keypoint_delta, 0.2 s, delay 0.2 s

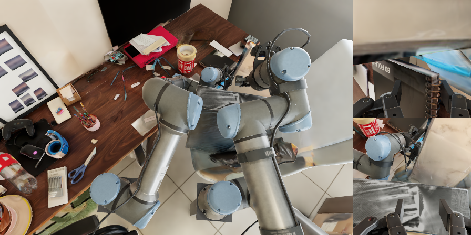R 279 617 457, 5 88 47, 100 -2 -8, 49. L 311 1008 812, 46 70 54, -46 71 -53, 52. Camera 1032, 1 89 46, 100 -2 0

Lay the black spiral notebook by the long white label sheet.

R500500500495500500504499500 L501527502518484520511464513
